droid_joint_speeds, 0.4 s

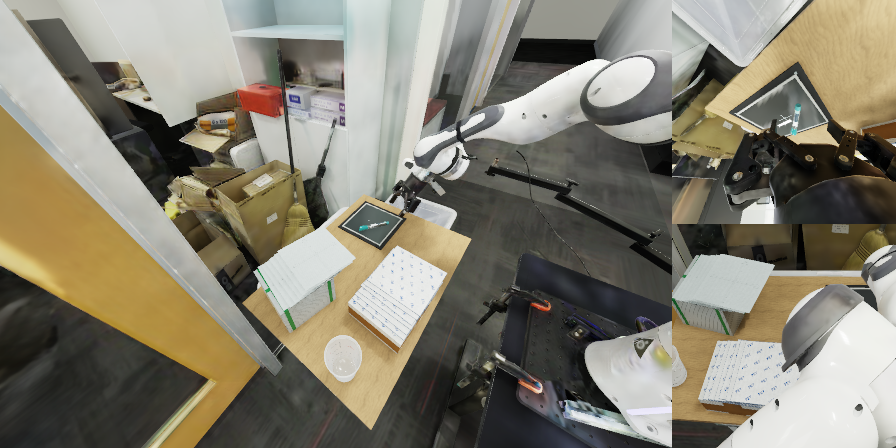R joints -55 64 26 -85 11 145 -101, 636 -311 106, 33 38 -87, -75 66 0, 89. Camera 389 406 753, 44 -56 -70, -81 -58 -5

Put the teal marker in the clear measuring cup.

[0.04, 0.06, 0.00, 0.04, -0.01, 0.03, 0.01, 0.45]
